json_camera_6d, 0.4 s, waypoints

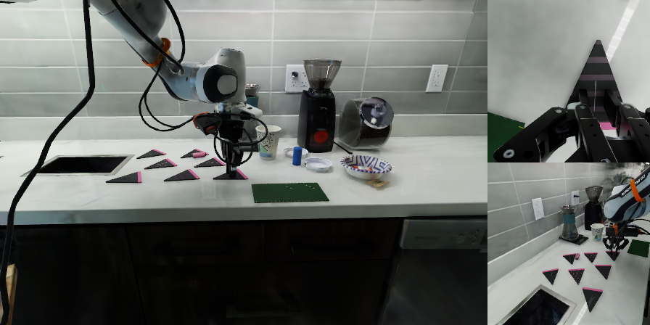R -39 28 814, -1 93 37, -39 -35 85, 22. Camera 351, 0 -93 -38
{"arm": {"position": [-0.039, 0.028, 0.814], "rotation": [-0.922, 0.133, -0.363, -0.386, -0.347, 0.855], "gripper": 0.022}}

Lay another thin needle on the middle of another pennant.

{"arm": {"position": [-0.003, -0.003, 0.782], "rotation": [-0.994, 0.036, -0.099, -0.105, -0.374, 0.921], "gripper": 0.022}}
